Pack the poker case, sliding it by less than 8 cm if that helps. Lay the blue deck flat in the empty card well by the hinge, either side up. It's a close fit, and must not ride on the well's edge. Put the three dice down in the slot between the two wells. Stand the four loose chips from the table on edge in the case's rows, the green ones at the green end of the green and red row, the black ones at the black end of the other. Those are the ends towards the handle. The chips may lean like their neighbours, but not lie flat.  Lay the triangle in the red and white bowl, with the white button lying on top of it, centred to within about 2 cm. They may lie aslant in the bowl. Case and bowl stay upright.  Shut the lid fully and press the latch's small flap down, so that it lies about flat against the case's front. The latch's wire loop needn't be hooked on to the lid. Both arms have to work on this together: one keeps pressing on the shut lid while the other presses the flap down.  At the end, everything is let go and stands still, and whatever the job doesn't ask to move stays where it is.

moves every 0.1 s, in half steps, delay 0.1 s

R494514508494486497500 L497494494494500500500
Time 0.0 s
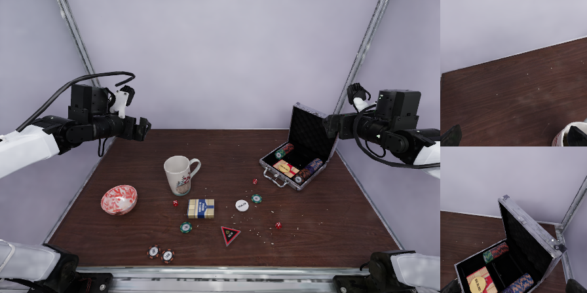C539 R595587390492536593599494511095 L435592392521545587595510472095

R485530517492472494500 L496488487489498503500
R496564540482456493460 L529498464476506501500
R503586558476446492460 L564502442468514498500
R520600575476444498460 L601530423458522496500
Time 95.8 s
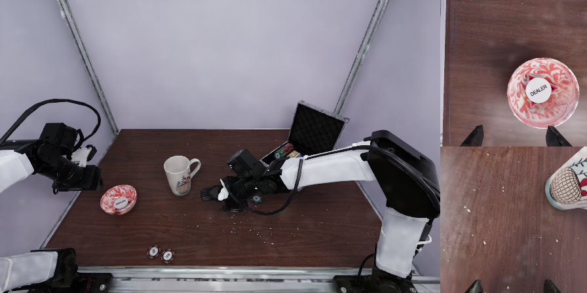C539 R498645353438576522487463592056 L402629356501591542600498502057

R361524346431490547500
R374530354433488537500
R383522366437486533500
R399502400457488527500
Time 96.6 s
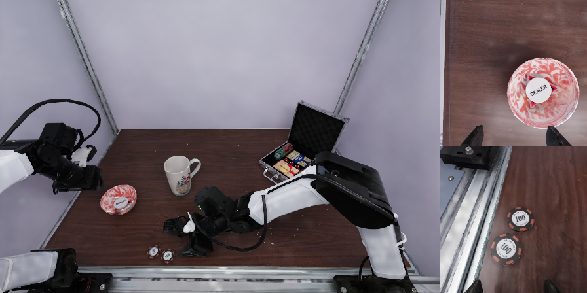C539 R472654322424564488485500599056 L402629356501591542600498502057

R478488485494496511500
R478488485494496511500
R479488487494496511500
R482490487496496510500
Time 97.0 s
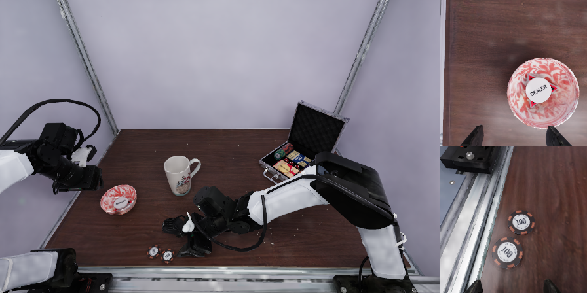C539 R471653322423563488485501599056 L402629356501591542600498502057

R486492488498496507500
R490492493500498506500
R494494497
hold
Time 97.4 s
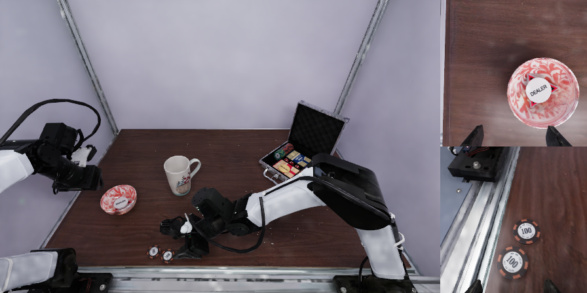C539 R469652320421560485483502599056 L402629356501591542600498502057

hold
R503504503
R504504502
R504504502
R504504502
R504504502
R504504502
R504504502
R504504502
R504504502
R504504502
R504504502
R504504502
R504504502
R505508511500520492500
R509514521499540484500
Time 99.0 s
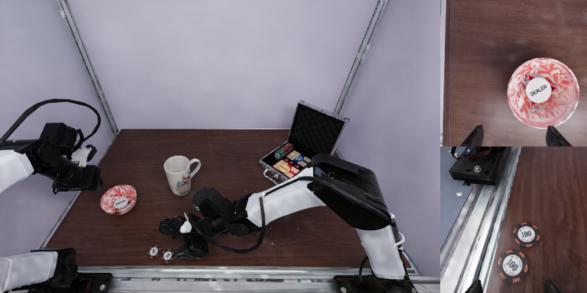C539 R468652320420559486484502599056 L402629356501591542600498502057

R511512523498568480500
R512506519498590480500
R510490507500604492500
R508472503504614502500
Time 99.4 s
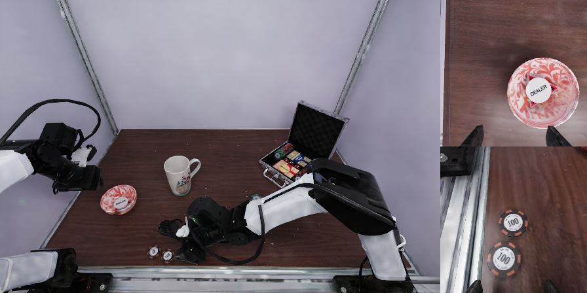C539 R469657321426567506510502600056 L402629356501591542600498502057

R501458501510608516500
R496452501512598524500
R486454503511572526500
R484474501508548520500
